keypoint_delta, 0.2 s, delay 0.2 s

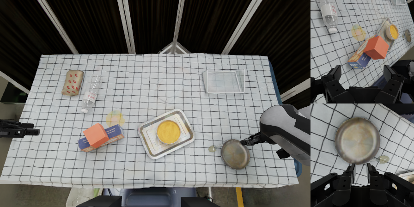R 392 713 115, -26 96 -7, -89 -27 -37, 21. L -429 590 136, 66 75 12, 73 -58 -37, 78. Camera 833, 1 93 37, 100 -1 0

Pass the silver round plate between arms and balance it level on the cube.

R557524495494499488494496491 L500500500497503502504498498
